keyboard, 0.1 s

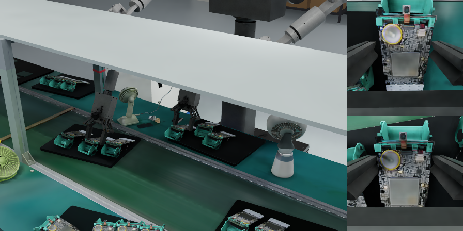R -335 886 1600, -27 87 -41, -83 0 56, 70. L 39 885 1729, -21 95 -24, -78 -2 62, 72. Camera 934, 0 43 90, 100 0 0

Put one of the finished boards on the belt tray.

R> z4 L> z2
